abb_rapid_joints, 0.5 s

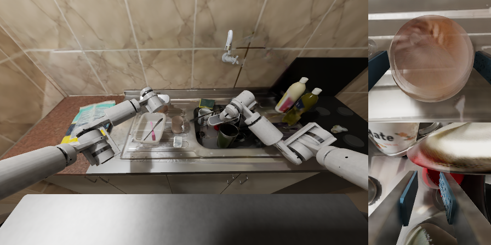R joints -40 83 46 -77 14 89 24, 599 -219 0, 53 -8 -84, 19 -96 21, 23. L joints -143 -104 146 -45 -5 62 -54, 732 164 46, 64 -2 -77, -3 -100 0, 94. Torso joints 237. Base. Head 0 49. Camera 61 1 614, 66 0 -75, 0 -100 0
T_ROB_R: MoveAbsJ [-40.1,82.9,46.2,-77.3,13.6,88.5,24.1], vmax, fine, tool0;
T_ROB_R: g_MoveTo 23.4;
T_ROB_L: MoveAbsJ [-143.1,-103.6,146.1,-44.6,-4.6,62.2,-53.8], vmax, fine, tool0;
T_ROB_L: g_MoveTo 94.0;
Set_torso [237.3];
Set_base [0.0,0.0,0.0];
Set_head [0.0,48.6];

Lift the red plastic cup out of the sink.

T_ROB_R: MoveAbsJ [-40.3,84.4,46.9,-69.9,12.0,81.1,21.5], vmax, fine, tool0;
T_ROB_R: g_MoveTo 22.2;
T_ROB_L: MoveAbsJ [-141.8,-100.1,146.9,-61.1,-4.9,74.6,-54.8], vmax, fine, tool0;
T_ROB_L: g_MoveTo 93.6;
